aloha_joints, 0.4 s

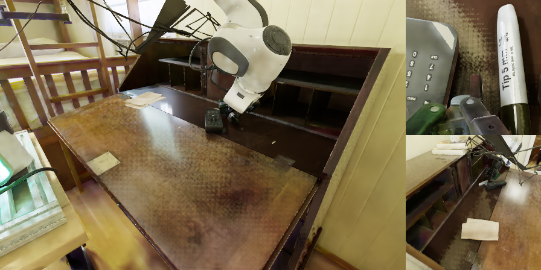R joints -27 43 -9 -94 59 120 52, 630 -252 10, 36 56 -74, 83 -55 -1, 45. Camera 88 -655 286, 61 63 -48, 72 -70 0
[-0.463, 0.751, -0.156, -1.640, 1.032, 2.091, 0.905, 0.51]

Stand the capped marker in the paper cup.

[-0.462, 0.763, -0.155, -1.631, 1.035, 2.102, 0.896, 0.52]
